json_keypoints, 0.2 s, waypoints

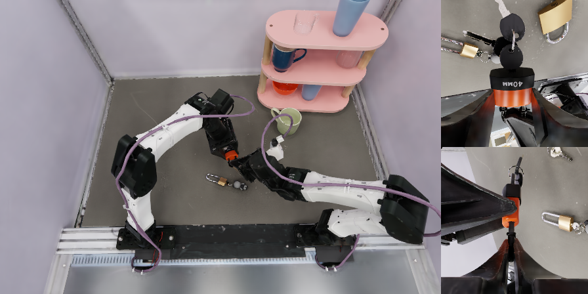R 216 -8 159, 73 45 -51, -31 -44 -84, 7. L 259 8 149, 1 -34 -94, 22 -92 33, 43. Camera -171 15 975, 48 3 -88, -1 -100 -4
{"right": {"points": [128.5, -61.6, 220.3, 220.5, -1.8, 170.0, 212.1, -13.7, 147.5]}, "left": {"points": [257.5, 48.1, 262.1, 266.2, -20.9, 159.4, 252.4, 36.6, 138.7]}}

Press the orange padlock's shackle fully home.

{"right": {"points": [139.8, -60.9, 215.3, 231.0, -2.6, 162.4, 224.8, -11.6, 145.7]}, "left": {"points": [257.3, 47.8, 262.7, 262.3, -2.5, 153.4, 258.0, 15.8, 146.6]}}
